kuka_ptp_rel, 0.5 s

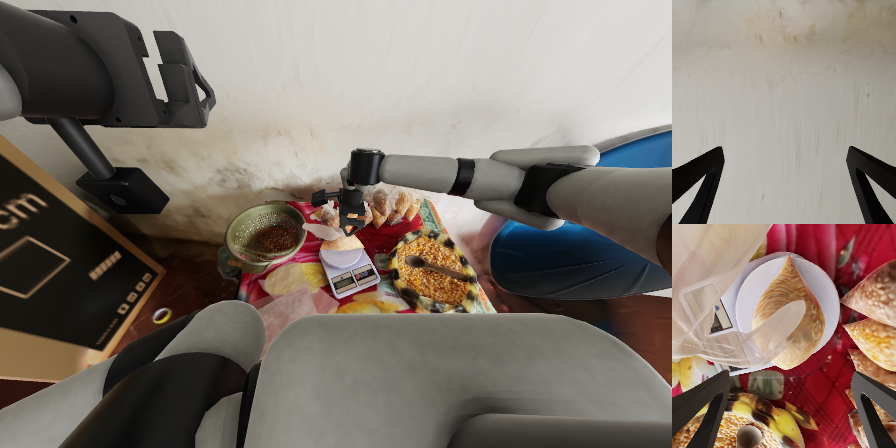R joints -63 23 -68 -108 -6 69 -71, 467 19 165, 0 8 -100, 100 5 1, 89. L joints 41 80 134 -130 9 -64 -73, 319 251 522, 95 1 -33, -1 100 1, 89. Torso joints 549. Base. Camera 62 60 574, 70 -1 -72, -1 -100 1

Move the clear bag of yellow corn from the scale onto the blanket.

R: PTP_REL {A1 1.68, A2 -1.04, A3 0.11, A4 1.19, A5 0.08, A6 0.01, A7 1.61}
